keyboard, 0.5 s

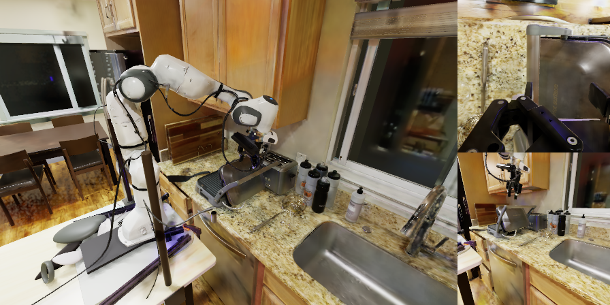R 82 500 891, -24 95 19, -63 -30 71, 66. Camera 1089, 0 44 90, 100 0 0

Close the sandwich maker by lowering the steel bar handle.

> d22 f3 s9 i2 e1
